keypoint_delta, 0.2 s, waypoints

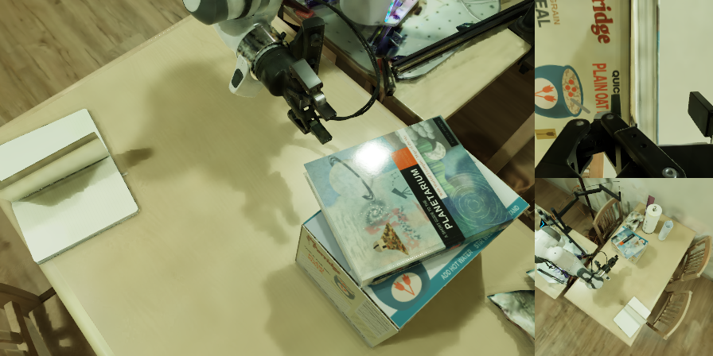R 98 633 414, 54 -3 -84, -1 -100 3, 62. Camera 833, 0 89 45, 100 0 0

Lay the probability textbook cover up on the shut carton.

done
